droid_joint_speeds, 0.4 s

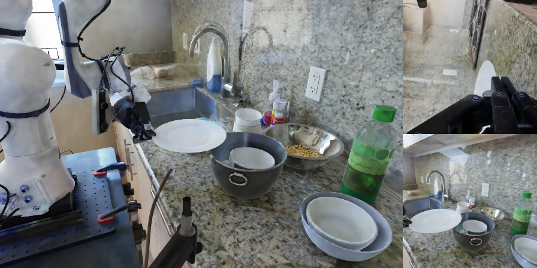R joints 35 13 5 -159 -61 89 76, 277 -72 326, 19 -98 -7, -14 4 -99, 4. Camera 160 -680 631, 35 82 -45, 92 -39 0

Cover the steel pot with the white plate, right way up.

[-0.17, 0.08, -0.21, 0.12, -0.43, 0.10, -0.09, 1.00]
